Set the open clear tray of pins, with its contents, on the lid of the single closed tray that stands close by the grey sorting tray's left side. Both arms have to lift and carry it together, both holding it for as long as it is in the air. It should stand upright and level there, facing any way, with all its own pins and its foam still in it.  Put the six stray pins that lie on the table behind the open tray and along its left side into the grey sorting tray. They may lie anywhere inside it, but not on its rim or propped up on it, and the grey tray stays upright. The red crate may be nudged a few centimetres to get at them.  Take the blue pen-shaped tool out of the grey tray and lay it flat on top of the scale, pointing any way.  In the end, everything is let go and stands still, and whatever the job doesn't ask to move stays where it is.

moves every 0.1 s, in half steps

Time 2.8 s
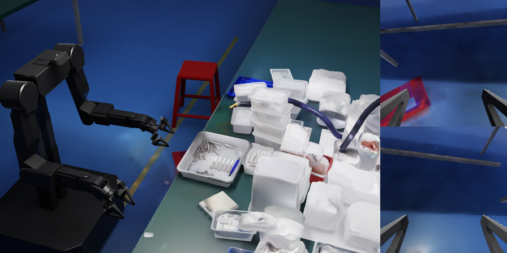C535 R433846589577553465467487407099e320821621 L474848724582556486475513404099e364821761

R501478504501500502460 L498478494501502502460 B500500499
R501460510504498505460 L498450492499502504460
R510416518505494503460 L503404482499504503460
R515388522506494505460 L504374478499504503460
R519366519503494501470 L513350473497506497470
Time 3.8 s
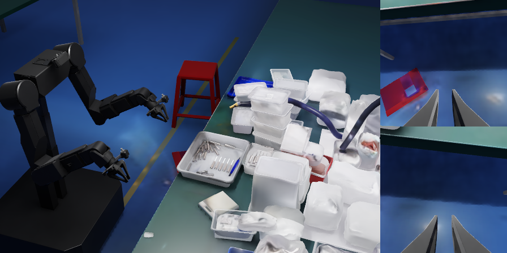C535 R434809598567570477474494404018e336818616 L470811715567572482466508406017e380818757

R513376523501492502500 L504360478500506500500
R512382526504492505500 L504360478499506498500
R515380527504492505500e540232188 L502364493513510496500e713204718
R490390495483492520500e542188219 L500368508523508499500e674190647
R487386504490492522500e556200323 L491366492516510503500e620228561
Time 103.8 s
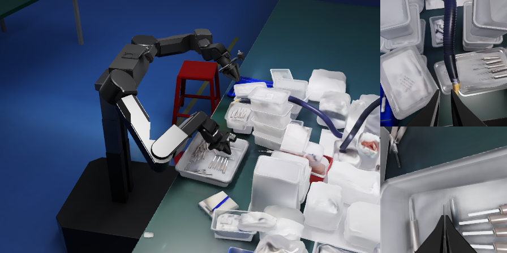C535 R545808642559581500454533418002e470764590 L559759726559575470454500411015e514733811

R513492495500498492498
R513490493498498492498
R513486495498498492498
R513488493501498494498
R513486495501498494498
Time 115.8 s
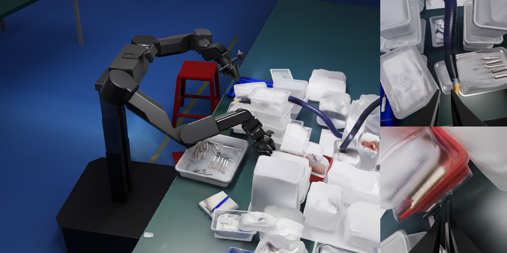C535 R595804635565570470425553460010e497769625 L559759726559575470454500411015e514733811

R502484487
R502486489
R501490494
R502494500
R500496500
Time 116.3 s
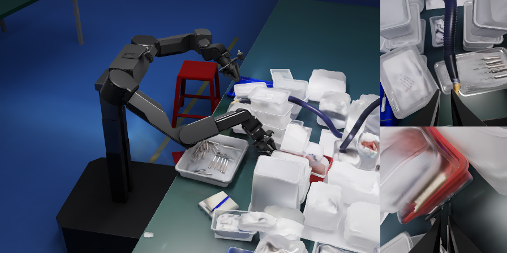C535 R596802634566569470426554460010e497769624 L559759726559575470454500411015e514733811

hold
hold
hold
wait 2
R500514500502496508500
R498528502505494513500
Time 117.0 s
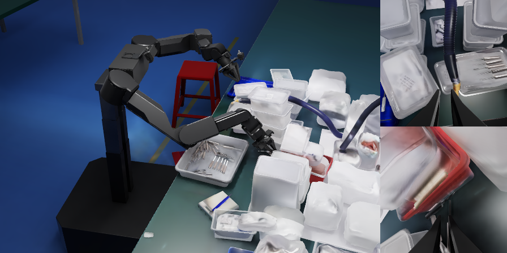C535 R595804635566571474426554460010e497769624 L559759726559575470454500411015e514733811

R502532500501496516500
R509526494501498514500
R512510498500498508500
R513504504
R516506509
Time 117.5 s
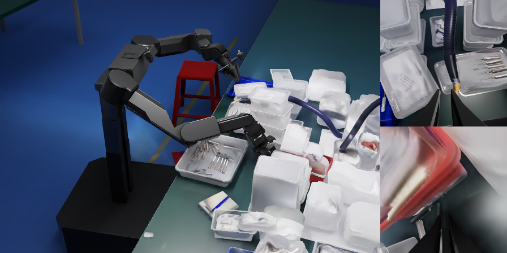C535 R596810633560576476423549460010e498766624 L559759726559575470454500411015e514733811

R514502511
R514498511
R512498512
R510498510
R508504511
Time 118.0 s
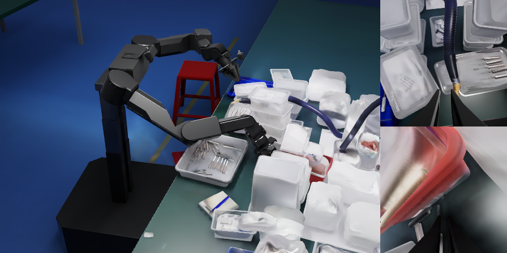C535 R597812633560576477423549460010e499766626 L559759726559575470454500411015e514733811

R506508511
R504510509
R502512510
R502510510
R500510510
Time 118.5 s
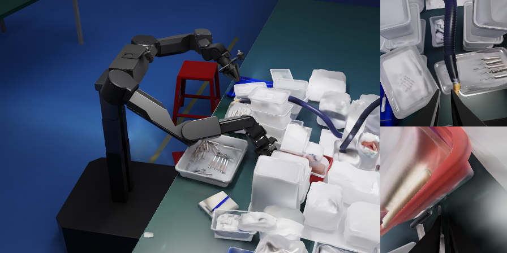C535 R598812634561576477423550460010e499766626 L559759726559575470454500411015e514733811

R500510508
R500510508
R500510508
R500510508
R500510508
R500510508
R500510508
R500510508
R500510508
R500510508
R500510508
R499504504
R500496498
R502490500
R503488504
R505490505
R512490508
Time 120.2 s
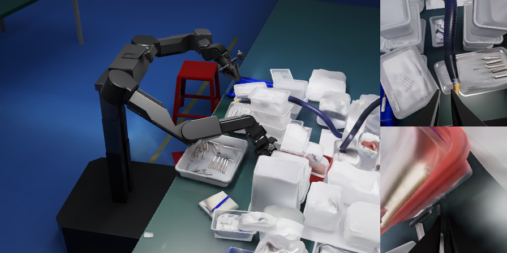C535 R597812634560577477423549460010e499765626 L559759726559575470454500411015e514733811

R514494510
R514498511
R511504514
R506508511
R504512509
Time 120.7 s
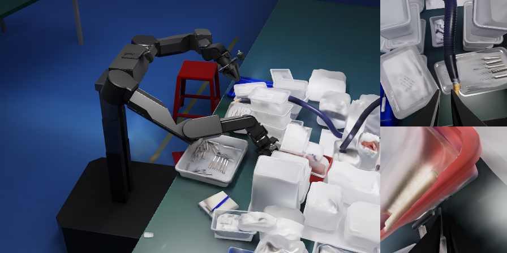C535 R599812634561576477423550460010e500764627 L559759726559575470454500411015e514733811

R503512507
R502510508
R499510506497500505500
R499510506497500505500
R499510506
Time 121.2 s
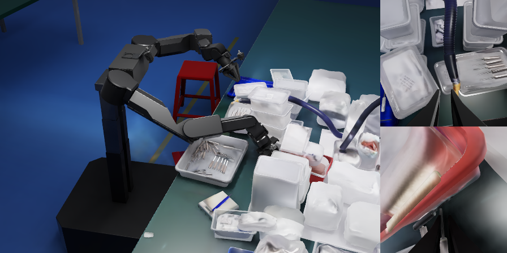C535 R600812634561576477423550460010e501764628 L559759726559575470454500411015e514733811

R499510506
R497510507
R497510507
R497510507
R497510505
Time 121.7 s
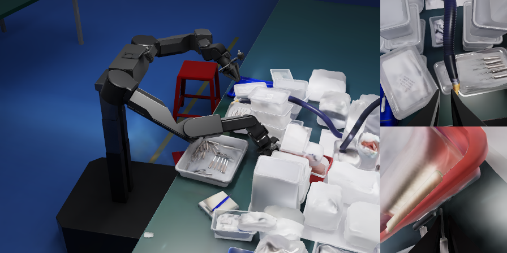C535 R600812634561576477423549460010e501763628 L559759726559575470454500411015e514733811

R497510505
R497510505
R496508503
R496508503
R496508503
R496510503
R496510503
R496510503
R498504502
R499498504
R501498506
R506498509
R506502509
R503506507
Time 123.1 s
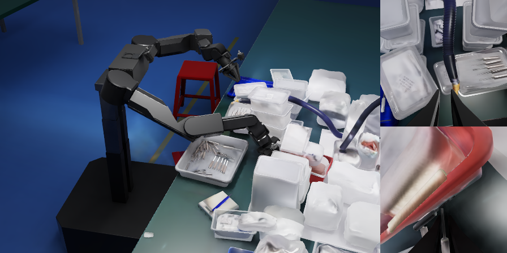C535 R600812634560576476422548460010e502762629 L559759726559575469454500411015e514733811

R501510506
R499512504
R497512505
R497512505
R497512505
R496512503
R496512503
R496512503498498502489
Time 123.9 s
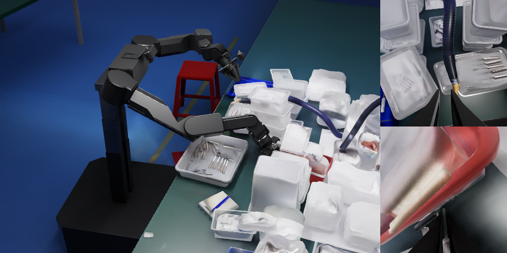C535 R601812635560576476423549460006e502762630 L559759725559575469454500411015e515733811

R496512503498500502489
R496508503
R496508503
R497506505
R497508505
R497506505
R497506505
R497506505
R497506505
R499506504
R497506505
R496506503
R499506504
R499506504
R496506503
R496506503
R497506505
R487494498
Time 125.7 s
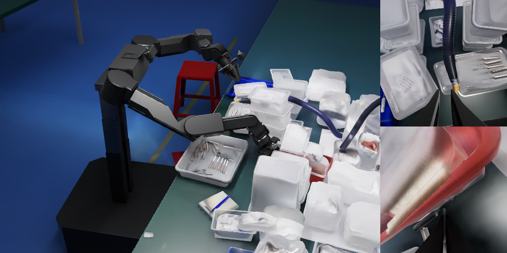C535 R600813635560576475422548459002e502763629 L559759725559575469454500411015e515733811

R476484494
R467464490502496500498
R468440484504494497498
R477412488500492492498
R485388499500488488498
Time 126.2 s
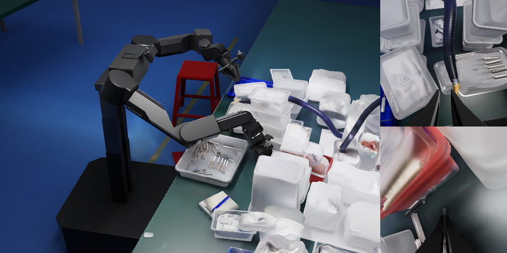C535 R591808634556580478421544458002e497765621 L559759726559575470454500411015e514733811

R478384512500484490498
R469382506496482491498
R458402504494478489498
R447430502492476491498
R436456506493474495498
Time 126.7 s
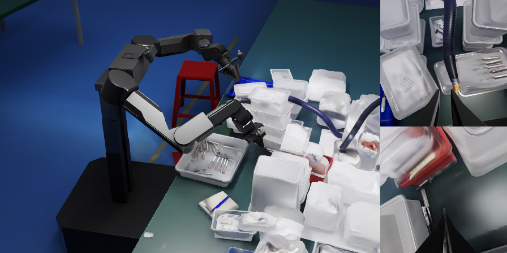C535 R578794638558580486428543446002e491762610 L559759726559575470454500411015e514733811

R430470507491474498498
R427478510492474500498
R427480510492474500498
R454478505493482497498
R452480503493484497498
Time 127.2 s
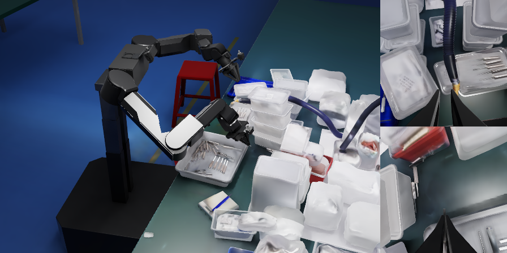C535 R563794640558581492437538432002e483760599 L559759726559575470454500411015e514733811

R436482508494480499498
R422484507492474500498
R447484500494482499498
R458502502494482499498
R458522504494480499498
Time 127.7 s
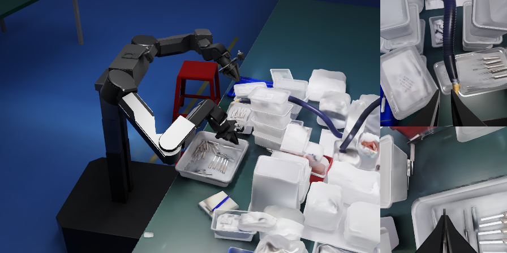C535 R552794643557582498447535423002e478758594 L559759726559575469454500411015e515733811

R458522496494486499498
R480524490498492498498
R503520495499492496498
R505524485
R504520479
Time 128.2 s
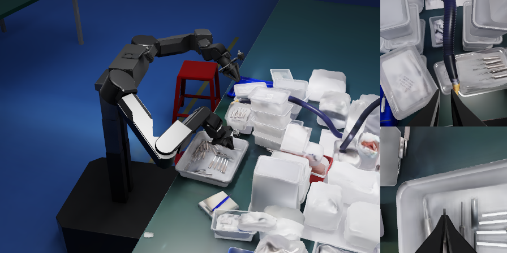C535 R547804645556583504455534418002e474760591 L559759726559575469454500411015e514733811

R506514478497502496498
R506510480
R504508479498500498498
R506506478
R506502476
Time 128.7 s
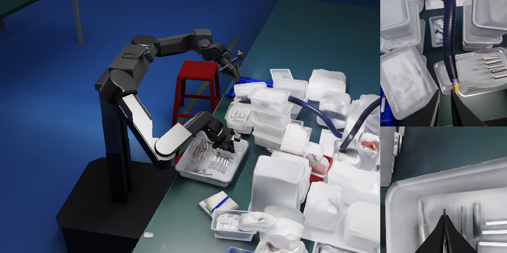C535 R549809645556582505456535417002e473762592 L559759726559575469454500411015e515733811

R504504479
R504504481
R504498481497500496514
R503492483497500496510
R502490479496502499507
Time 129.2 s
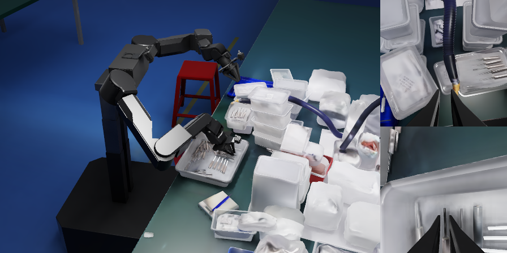C535 R549811645557582506457536417011e473763592 L559759726559575469454500411015e514733811

R502490479
R504488479
R504486481497502496500
R505486485
R505486493
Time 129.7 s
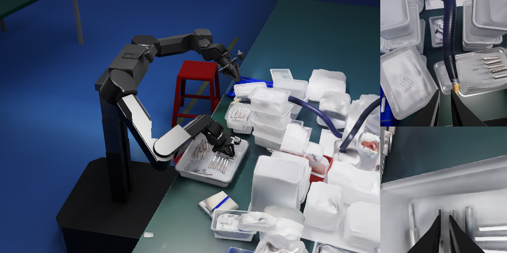C535 R549811643556583504456534417011e472762591 L559759726559575469454500411015e514733811

R506488499
R504492499
hold
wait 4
R500476500
R500454500
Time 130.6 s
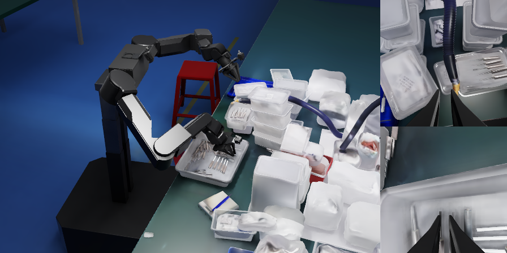C535 R549808641556583503455533417011e473760590 L559759726559575469454500411015e514733811

R507422503
R504408511
R532428520511496494500
R558456523519496492500
R556484518518500499500
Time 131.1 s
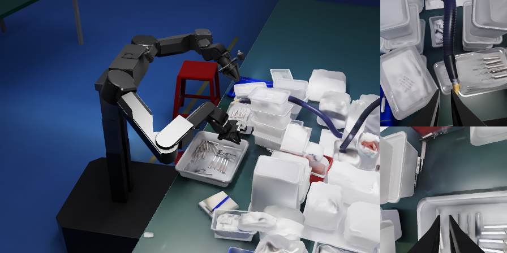C535 R555793643559580509458540418011e476753590 L559759726559575469454500411015e514733811

R567494518518502499500
R576494526522500496500
R578500522522502498500e531526535
R575508518518502499500e534524538
R575518520516502499500
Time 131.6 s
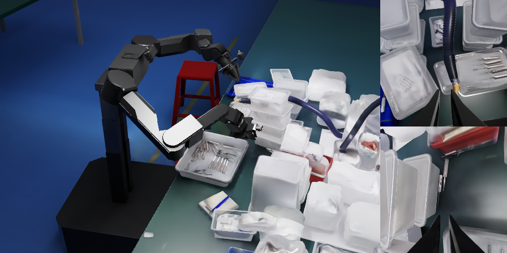C535 R574790647563575521462553424011e482754596 L559759726559575469454500411015e514733811

R552530514511502504500
R545530514507504505500
R543528514
R542526518
R525516513
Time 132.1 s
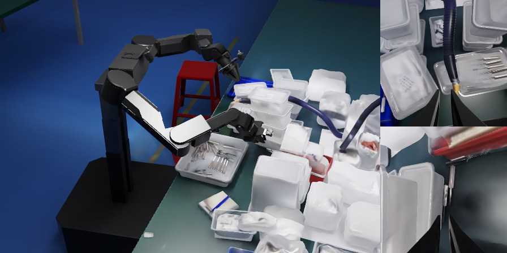C535 R584796649562575524460556427011e488756603 L559759726559575470454500411015e514733811

R518516511
R518520511
R517522515
R514520518
R509516515
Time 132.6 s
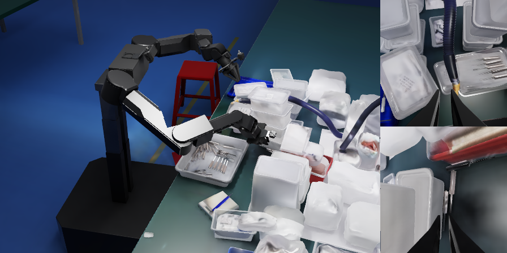C535 R587798649562575523460556427011e490756606 L559759726559575470454500411015e514733811

R506518511
R503520514
R501526514
R501526516
R499526516
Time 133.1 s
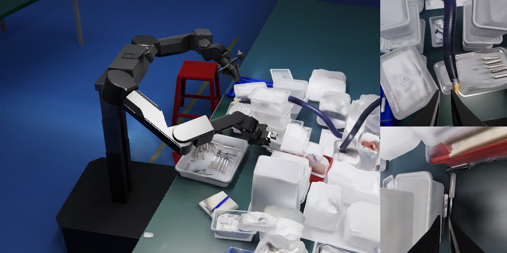C535 R589799649563574523461556427011e491756606 L559759726559575470454500411015e514733811

R497524515
R495522517
R495522517
R495522517
R495522517
R496518513
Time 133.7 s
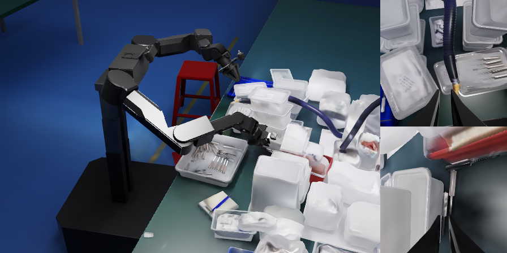C535 R588801650562575524460556427011e491757607 L559759726559575470454500411015e514733811

R499510504
R500502500
hold
hold
R503518504
R509534502500502498500
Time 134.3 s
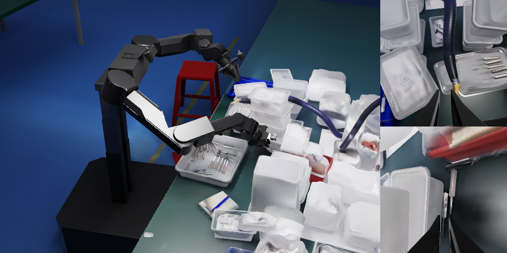C535 R589803651563574524461556427011e492758608 L559759726559575470454500411015e514733811

R504534501
R502530502
R508520498
R506522499500502500500
R502522500
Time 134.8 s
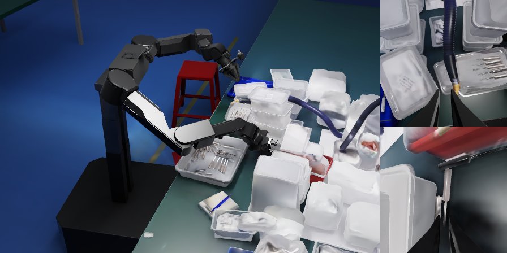C535 R590810651563574523460556428011e492761611 L559759726559575470454500411015e514733811

R504518501
R509512502
R507508503
R505506503
R506506501
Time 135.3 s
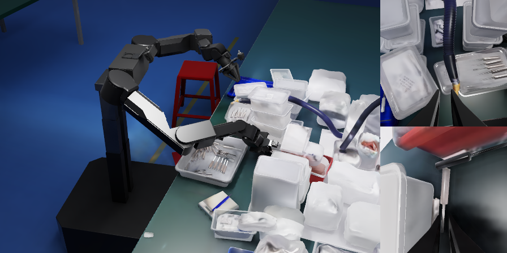C535 R592812652563574523460557428011e493762612 L559759726559575470454500411015e514733811

R504506501
R500506502
R500508500
R500512500
R500512500
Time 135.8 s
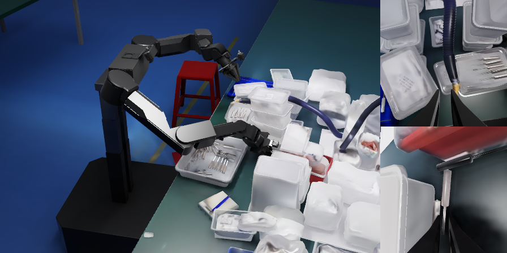C535 R593812652563574523461557428011e493762613 L559759726559575469454500411015e515733811

R498512500
R498512500
R498512500
R498512500
R498512498
R498512500
R496512501
R496512501
R498512500
R498510500
R496512499
R496512501
R498512502
R498512502
R498514502501502504488
R498512500501502504488
R495506505
